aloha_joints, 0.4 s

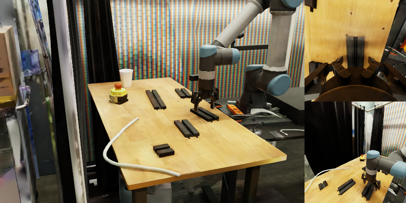R joints -172 -89 134 -135 -90 83, 360 187 34, 0 0 -100, -96 -27 0, 85. Camera 836 1434 530, -16 -93 -33, -98 17 0
[-2.998, -1.557, 2.341, -2.351, -1.573, 1.442, 1.00]

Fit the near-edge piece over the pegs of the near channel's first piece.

[-2.998, -1.529, 2.355, -2.395, -1.573, 1.443, 1.00]
